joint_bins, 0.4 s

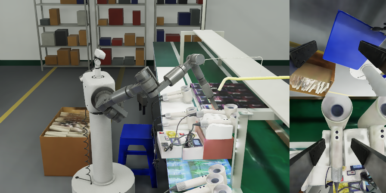R joints 46 44 -20 -60 95 93 28, 573 -648 261, 46 -17 -87, -33 -94 1, 58. L joints -118 -87 105 -109 -12 135 -21, 477 431 -194, 2 1 -100, 1 -100 -1, 94. Torso joints 0. Base. Camera -383 -2151 947, 30 89 -34, 95 -32 0

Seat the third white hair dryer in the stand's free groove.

141 135 131 138 130 144 123 156 128 128 128 128 128 128 128 255 128 128 128 128
